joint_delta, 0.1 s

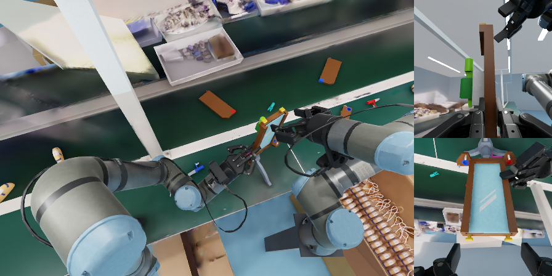R joints 25 -27 -119 -114 40 256, 275 -176 437, 63 43 -65, -57 83 0, 87. L joints -134 -100 -141 -95 -81 175, 268 -124 267, 52 -74 42, -82 -57 1, 18. Camera -80 39 1008, 46 1 -89, -1 -100 -2

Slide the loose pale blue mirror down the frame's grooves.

R532504517444495550501 L500500500500500500482
